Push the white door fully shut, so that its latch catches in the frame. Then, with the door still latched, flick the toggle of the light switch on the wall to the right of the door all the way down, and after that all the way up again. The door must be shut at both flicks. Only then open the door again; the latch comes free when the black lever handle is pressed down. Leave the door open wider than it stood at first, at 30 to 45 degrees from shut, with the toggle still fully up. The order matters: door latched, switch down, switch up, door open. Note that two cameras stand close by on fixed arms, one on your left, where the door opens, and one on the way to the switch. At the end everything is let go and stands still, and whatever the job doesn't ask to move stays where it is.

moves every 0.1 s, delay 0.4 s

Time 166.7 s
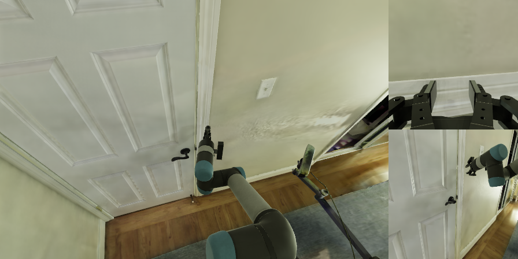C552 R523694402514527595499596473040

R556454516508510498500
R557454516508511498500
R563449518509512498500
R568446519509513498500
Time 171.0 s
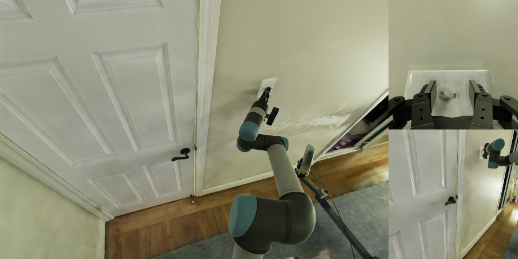C552 R594654431549500587500600500040

R500506500
R500506500
R499506500
R499506500
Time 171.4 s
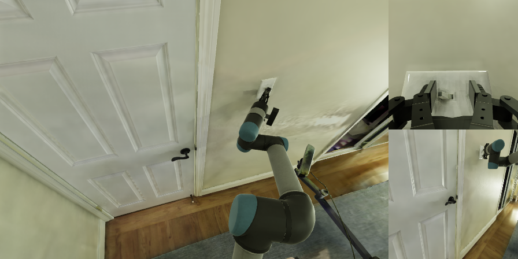C552 R595655431549500587500600500040

R499507501
R499507501
R499508501
R499508501
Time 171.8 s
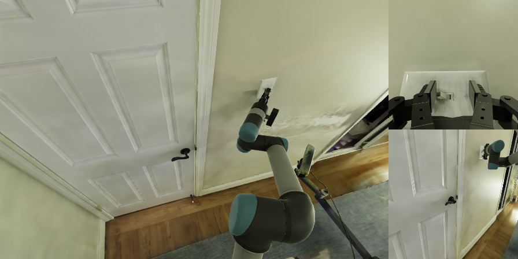C552 R595656431549499587500600500040

R499508500
R499507500
R499506500
R499505500
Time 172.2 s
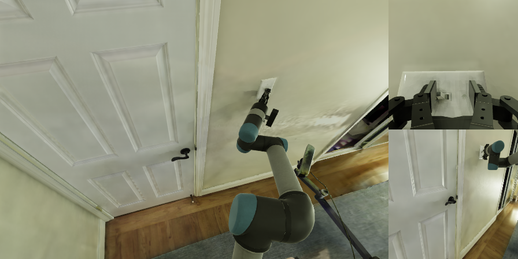C552 R595657431549500587500600500040

R499504500
R499503500
hold
hold
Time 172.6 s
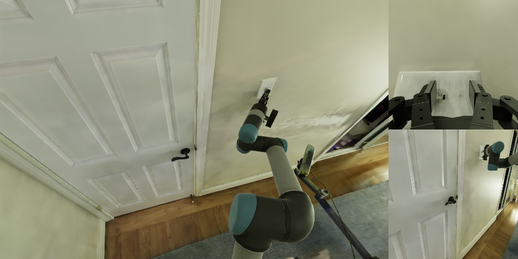C552 R595658431549500587500600500040

hold
hold
R500489501
R500477501
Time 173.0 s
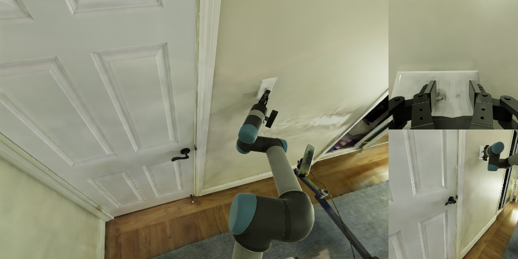C552 R595658431549500587500600500040

R500467501
R500458500
R499457499
R499460498
R499468498
R499476497
R498481491
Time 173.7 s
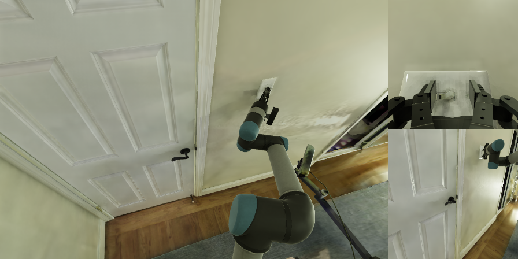C552 R595653431549501587500600499040

R496485485
R496486482
R491476464501497500500
R487465449501494500500
